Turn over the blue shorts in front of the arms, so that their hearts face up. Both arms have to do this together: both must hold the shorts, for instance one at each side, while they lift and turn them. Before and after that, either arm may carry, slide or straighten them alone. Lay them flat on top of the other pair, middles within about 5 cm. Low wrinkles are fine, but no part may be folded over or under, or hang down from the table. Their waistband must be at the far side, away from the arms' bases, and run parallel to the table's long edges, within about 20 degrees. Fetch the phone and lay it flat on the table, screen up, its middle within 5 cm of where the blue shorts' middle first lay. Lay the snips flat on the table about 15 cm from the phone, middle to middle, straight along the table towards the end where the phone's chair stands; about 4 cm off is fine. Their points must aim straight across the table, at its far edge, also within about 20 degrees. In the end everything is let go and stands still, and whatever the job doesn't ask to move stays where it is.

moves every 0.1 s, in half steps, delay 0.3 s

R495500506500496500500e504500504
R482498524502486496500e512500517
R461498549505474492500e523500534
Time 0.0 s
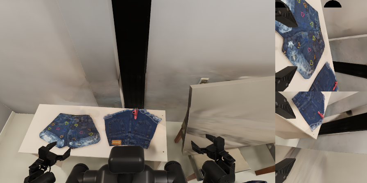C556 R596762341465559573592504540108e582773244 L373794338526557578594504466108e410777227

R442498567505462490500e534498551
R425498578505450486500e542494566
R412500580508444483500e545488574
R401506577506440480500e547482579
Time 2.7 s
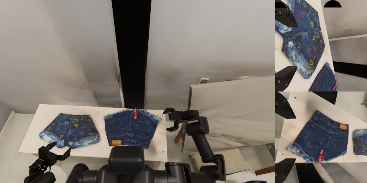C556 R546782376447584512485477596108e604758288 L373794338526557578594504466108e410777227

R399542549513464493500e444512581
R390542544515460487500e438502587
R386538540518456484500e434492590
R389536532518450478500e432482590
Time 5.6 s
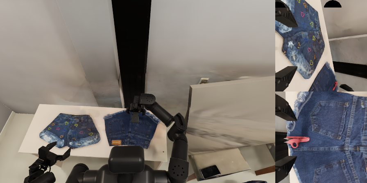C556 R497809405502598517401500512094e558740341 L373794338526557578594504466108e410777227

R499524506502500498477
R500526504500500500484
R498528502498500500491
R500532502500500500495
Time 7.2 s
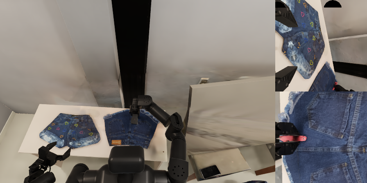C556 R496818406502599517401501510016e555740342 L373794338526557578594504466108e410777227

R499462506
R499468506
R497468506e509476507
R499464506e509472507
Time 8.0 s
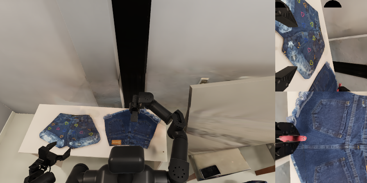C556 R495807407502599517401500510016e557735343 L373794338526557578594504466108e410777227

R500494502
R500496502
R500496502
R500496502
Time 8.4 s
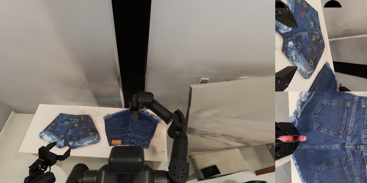C556 R496807407502598517401500510016e557735343 L373794338526557578594504466108e410777227

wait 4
R501504494498500502490e504506496
R500516476495498508490e519522490
R502532452491498515490e540544476
R508542432488498521490e558562461
R519542421490498523490e571574444
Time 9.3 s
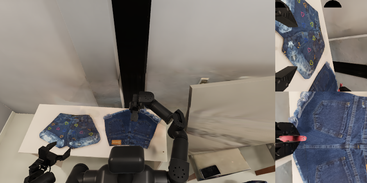C556 R495806406500599517401499510016e559736342 L373794338526557578594504466108e410777227

R536538415494498524490e583576427
R554530415496500522490e590570412
R572520416500502518490e591558402
R584508419505502512490e590542396
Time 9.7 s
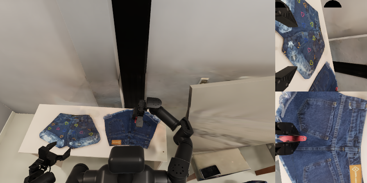C556 R498812393486598511402485509016e571747334 L373794338526557578594504466108e410777227

R590500420508500505490e584524395
R585494425510498499490e575506402
R577492431511496495490e564494413
R564490440509496493490e552488430
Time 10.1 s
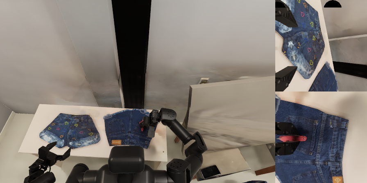C556 R513814378476596514404474508016e589757315 L373794338526557578594504466108e410777227

R546490454507496493490e537486449
R527496470505496494490e521490472
R509500485e507496489
R501502494
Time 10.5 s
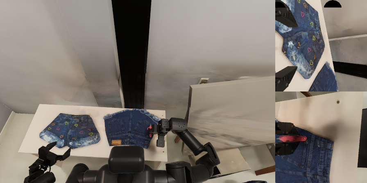C556 R528812365479596521403477504016e601756300 L373794338526557578594504466108e410777227

hold
hold
hold
hold
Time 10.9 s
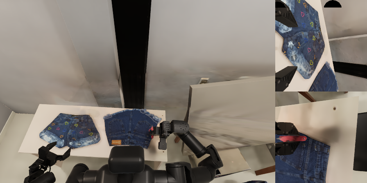C556 R530811363480596522402479503016e603755296 L373794338526557578594504466108e410777227

hold
R507504493e505498494
R522510480498504496490e516490479
R540516461497510492490e530476463
R551520442495510489490e541462449
R557520427495508486490e545446444
R554514419497506484490e545432448
R542508411497500484490e542422458
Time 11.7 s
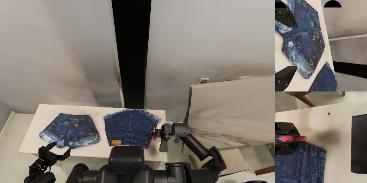C556 R535813358485597521402483508016e607751291 L373794338526557578594504466108e410777227

R528504410495496484490e534420475
R512500413495492488490e525424490
R499496424495488491490e516434501
R493496439495490493490e509450509
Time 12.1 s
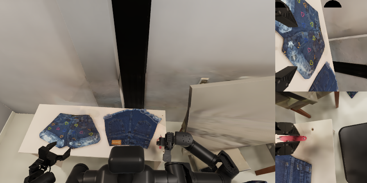C556 R545815342496598520401494511016e615738282 L373794338526557578594504466108e410777227

R493498463498494498490e505470507
R496500482e502488502
R499502492
hold
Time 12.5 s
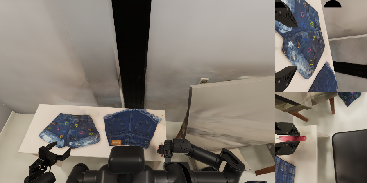C556 R546815330501598518400500506016e619727282 L373794338526557578594504466108e410777227

hold
hold
hold
R498506502
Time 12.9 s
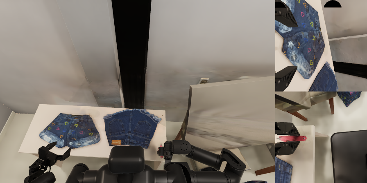C556 R545815328501598517400500505016e619725282 L373794338526557578594504466108e410777227

R498512502
R500522502
R500528500
R498522500
R498516500
R500514502
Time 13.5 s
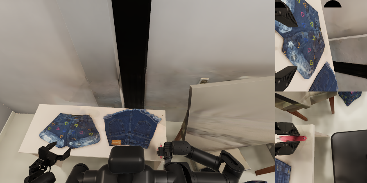C556 R545818328501598518400500504016e618730280 L373794338526557578594504466108e410777227

R502510500498500500524
R502504500498500500524
R502502500500500498520
R500500498500500498508
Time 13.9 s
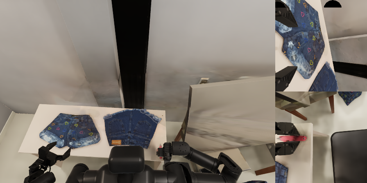C556 R545821328500598518400500504017e617734279 L373794338526557578594504466108e410777227

hold
hold
hold
hold
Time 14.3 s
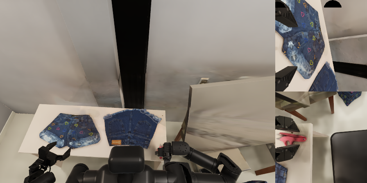C556 R545821328501598517400500505038e617735279 L373794338526557578594504466108e410777227

R500488500500500500506
R500476498500500500506
R502478500
R502478498500498500512
R502474498500500500511
R502472498500500498508
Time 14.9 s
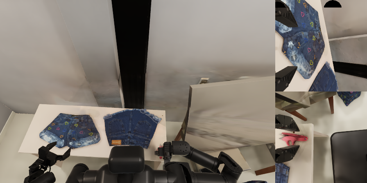C556 R545819328501599517400500505043e618732280 L373794338526557578594504466108e410777227

R500472496
R502472498e501496488
R502474498500498500505e498524474
R498474498500500502505
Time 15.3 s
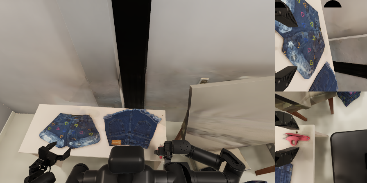C556 R544813327501599517400500505053e619726281 L373794338526557578594504466108e410777227

R500478500
R498488500
hold
hold
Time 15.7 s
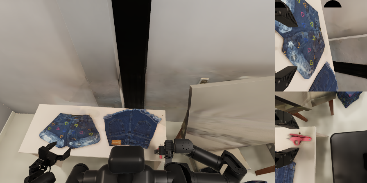C556 R545808327501599517400500504057e619728279 L373794338526557578594504466108e410777227

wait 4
R500502502496512504500e499512490
R499508508485542515500e494532473
R499514514471574528500e488552457
R505518512461588531500e483560446
